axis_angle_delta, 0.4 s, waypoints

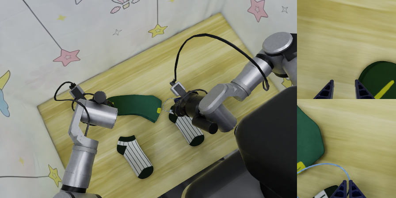R 322 -70 55, 56 11 -82, 18 -98 -1, 5. L 477 241 74, 40 6 -91, 14 -99 0, 27. Camera 177 166 1002, 22 -14 -97, -55 -83 0

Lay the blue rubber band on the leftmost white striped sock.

right position: -1.0 12.9 0.0; rotation: 0.08 -0.14 0.99 26.9; gripper: 0.0
left position: 0.0 0.0 0.0; rotation: 0.63 0.47 -0.62 0.1; gripper: 2.8
